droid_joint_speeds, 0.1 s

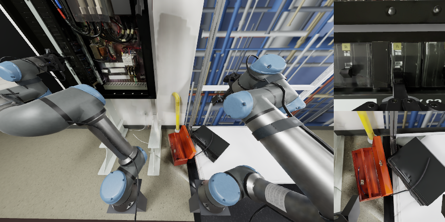R joints -73 -53 -112 -77 82 16, 369 -326 1011, 48 -1 -88, -2 -100 0, 87. L joints -24 -113 -71 4 24 89, 615 713 1229, 100 0 0, 0 0 -100, 0. Camera -107 3 1362, 76 1 -64, 1 -100 0

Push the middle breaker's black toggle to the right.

[0.00, 0.00, 0.00, 0.00, 0.00, 0.00, 0.00, -0.01, 0.00, 0.00, 0.00, 0.01, 0.00, 1.00]
